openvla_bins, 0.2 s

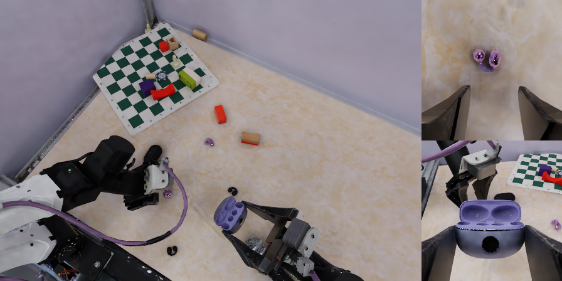R 54 155 527, -81 -57 12, 58 -74 34, 65. L -147 137 711, 66 26 71, 10 90 -42, 45. Camera 753, 1 -40 -92

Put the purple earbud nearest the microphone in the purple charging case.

128 128 128 128 128 128 69 129 128 128 128 128 129 136
